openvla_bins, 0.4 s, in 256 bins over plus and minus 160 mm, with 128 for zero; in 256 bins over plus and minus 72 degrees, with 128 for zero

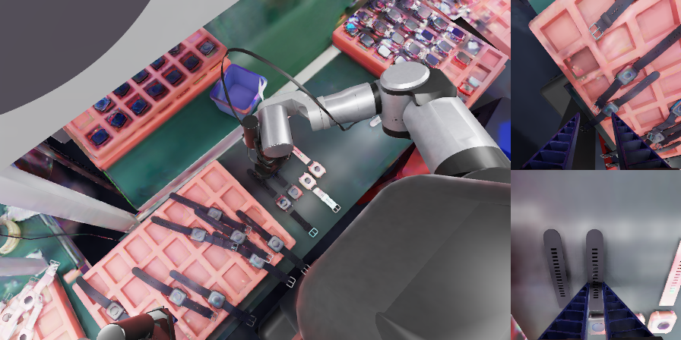R 59 9 894, 0 34 94, 71 -66 24, 18. L -171 351 614, 0 34 94, -27 -91 33, 44. Camera 862, 0 -33 -94

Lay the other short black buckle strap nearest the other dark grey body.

128 129 128 128 128 128 81 128 128 128 128 128 128 107
